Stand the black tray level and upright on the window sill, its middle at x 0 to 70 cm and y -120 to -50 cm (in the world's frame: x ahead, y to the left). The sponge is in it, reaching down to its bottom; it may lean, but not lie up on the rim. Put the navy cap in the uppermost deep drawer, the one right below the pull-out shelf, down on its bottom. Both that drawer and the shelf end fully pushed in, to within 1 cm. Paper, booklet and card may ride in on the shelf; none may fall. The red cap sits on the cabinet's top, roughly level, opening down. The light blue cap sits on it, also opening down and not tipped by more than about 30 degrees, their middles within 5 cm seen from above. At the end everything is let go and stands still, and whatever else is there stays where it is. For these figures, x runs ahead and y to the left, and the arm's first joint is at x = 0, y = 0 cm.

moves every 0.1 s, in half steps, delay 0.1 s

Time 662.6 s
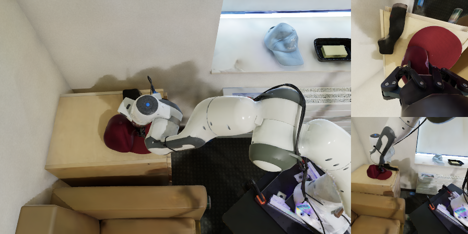C563 R456777378476594525526532409057e565661319

R479536493501492506490
R479528491501492506490
R481524491501492506490
R483518492499492506490
R485516492499494506490
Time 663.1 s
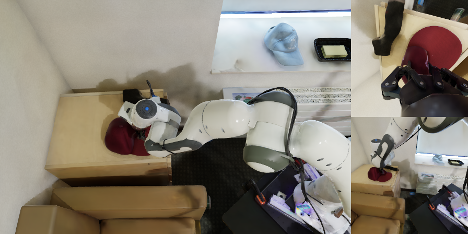C563 R455784378476594525527532409057e563666320

R485516492499494506490
R485518490499494506490
R485520490499494508490
R485516490499494508490
R485510490499494508490
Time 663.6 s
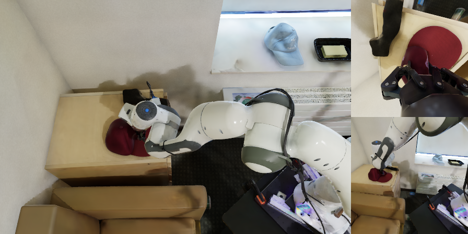C563 R454787378476594525528532409057e562668321

R485506488499494506490
R487504488499494506490
R487504488499494506532
R490504487499494506532
R491504489499494504533
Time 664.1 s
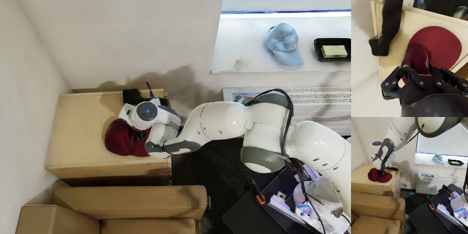C563 R454788378474593525528532410061e562669321

R497502494500496502524
R501502496498498500515
R502500498498498500505
hold
hold
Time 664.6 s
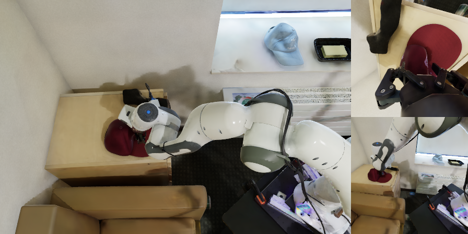C563 R452788377472593524529532410089e562669321

hold
hold
hold
hold
hold
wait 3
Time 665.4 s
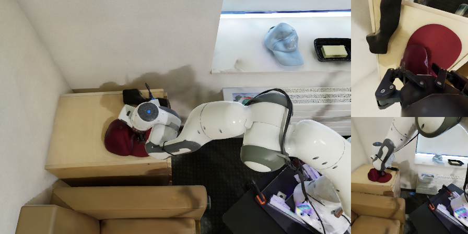C563 R453788377472593524530532410089e562669322

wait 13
R509472493
R518446486
R529412478
R542388473500502500500
R564398486494510497500
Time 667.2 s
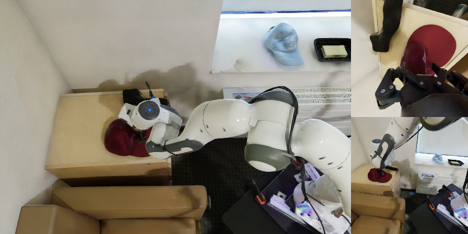C563 R453781375471593524529532410089e565663320

R587416501488518496500
R591440512487522494500
R597468527482526496500
R600488538480530497500
R594498539478532497500
